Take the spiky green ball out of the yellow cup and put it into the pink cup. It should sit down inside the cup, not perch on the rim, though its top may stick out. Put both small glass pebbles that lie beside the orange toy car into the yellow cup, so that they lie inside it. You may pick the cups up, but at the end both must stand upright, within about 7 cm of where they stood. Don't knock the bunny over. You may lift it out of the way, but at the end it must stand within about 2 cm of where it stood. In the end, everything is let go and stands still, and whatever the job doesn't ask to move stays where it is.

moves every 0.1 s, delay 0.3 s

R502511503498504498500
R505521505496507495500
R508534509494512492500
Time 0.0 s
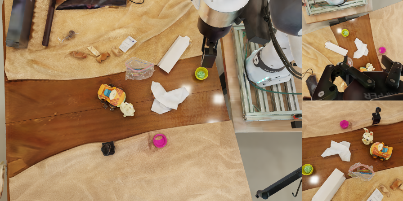C578 R533642317508600496488497401089e644582344

R508542510492515491500
R506539509492515492500
R507541508492516492500
R508541507492517492500
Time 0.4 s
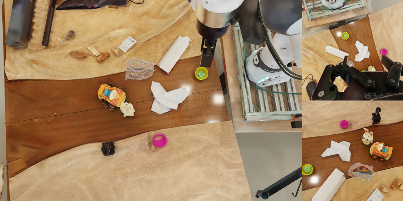C578 R535648319513599494483496402089e644582344

R507536506493515493500
R508538507492516492500
R508540507492517492500
R507536506493516492500
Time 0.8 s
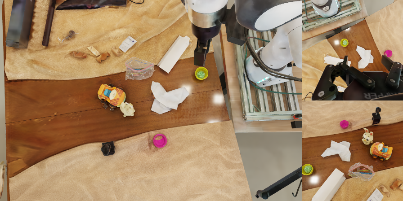C578 R537660323521596485469492405089e642581344

R507539507492516492500
R507540507492517491500
R505536507493516492500
R506539508493516492500
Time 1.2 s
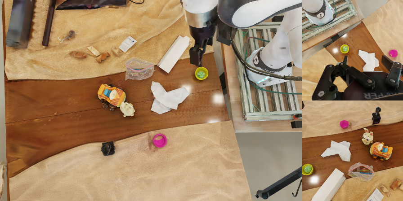C578 R540672326527593475455490411089e639580345

R506540508492517491500
R505536506493516492500
R506539507493517491500
R505541508493517491500
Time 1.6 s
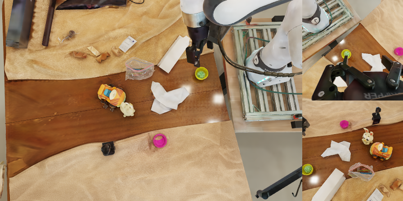C578 R543684329531588465442489419089e634580345

R505537507493516492500
R505539508493516491500
R505540509492516491500
R504537508493515492500
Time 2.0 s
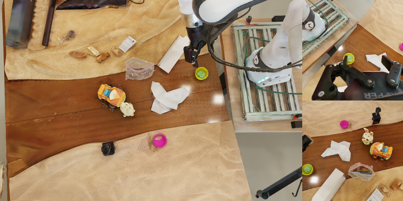C578 R546695331533583455430489429089e627579347

R504540509492515492500
R504539509492514492500
R503537509492514493500
R501527507494510495500
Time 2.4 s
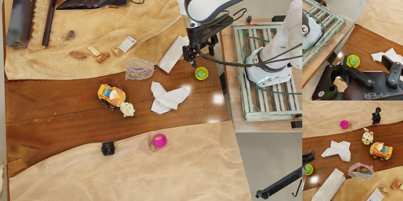C578 R549707334533577445419493441089e617579349

R500523506495508496500
R499519504496507497500
R497516504496507498500
R496515505497507498500
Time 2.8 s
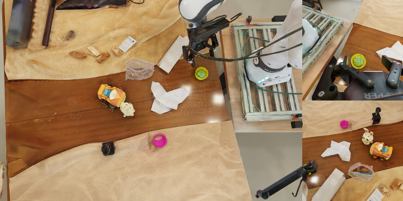C578 R551717337532570437412497452089e606581352

R496513505497506498500
R495511505497505499500
R494510504497505499500
R494510504497505499500
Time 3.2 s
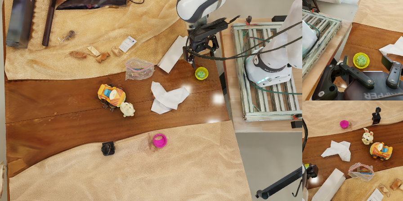C578 R552722338531567433410499457089e601582353

R494510505497505499500
R494507504498504500500
R493505504498503501500
R492502503
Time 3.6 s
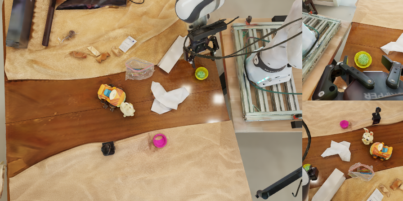C578 R553725338531565431408501461089e597583354

R492500502
R492500502
R493500502
R494500502
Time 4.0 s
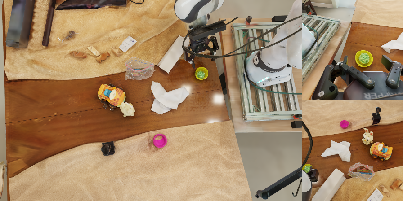C578 R553726339530564429407502462089e595584355

R496500502
hold
hold
hold
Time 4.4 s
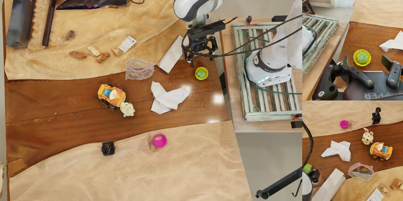C578 R552726339528564429407500463089e594584355

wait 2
R503508494
R504517489
R506523486
R508526484
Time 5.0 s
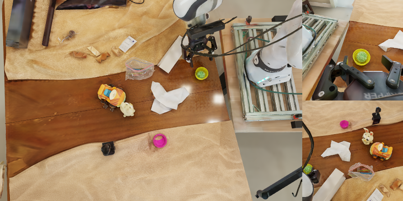C578 R551726339528564428407500464089e593585356

R509525484
R508521486
R507515489
R506512491
